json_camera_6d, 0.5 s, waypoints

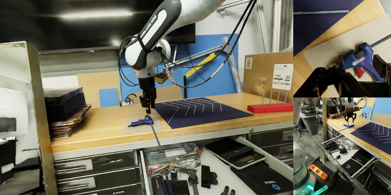R 21 59 704, 15 93 33, -41 36 -84, 51. Camera 298, -7 -97 -23
{"arm": {"position": [0.021, 0.059, 0.704], "rotation": [0.899, 0.010, -0.437, -0.411, 0.362, -0.837], "gripper": 0.051}}

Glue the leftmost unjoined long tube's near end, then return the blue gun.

{"arm": {"position": [-0.045, 0.074, 0.692], "rotation": [0.970, -0.130, 0.205, 0.228, 0.208, -0.951], "gripper": 0.051}}
